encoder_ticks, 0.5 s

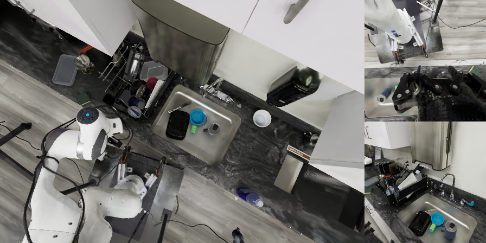R joints 9 -40 12 -157 17 105 23, 240 143 434, -23 9 -97, 22 97 3, 88. Camera 304 -224 1346, 16 5 -99, 31 -95 0
2153,1591,2189,259,2241,3245,2308,88

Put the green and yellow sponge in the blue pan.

2155,1700,2259,293,2274,3348,2391,88
